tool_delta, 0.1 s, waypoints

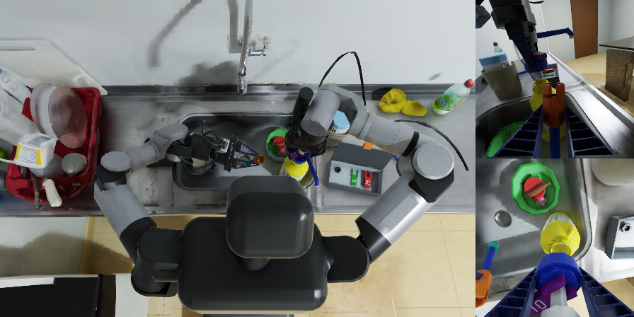R 205 963 354, -1 100 2, 97 2 -23, 56. L 64 990 343, 97 2 -23, -22 16 -96, 28. Camera 1218, 0 94 33, 100 0 0

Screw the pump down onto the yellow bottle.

R494476491507509436459 L500500500500500500472
